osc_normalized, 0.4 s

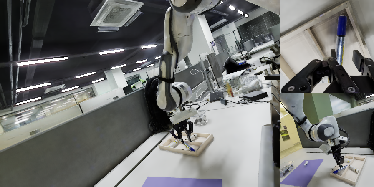R 559 -134 53, 0 0 -100, 61 79 0, 32. Camera 128 487 425, 70 -71 -5, -67 -64 -39

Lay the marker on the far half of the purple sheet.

[0.008, -0.002, -0.089, -0.007, 0.007, 0.007, 0.23]
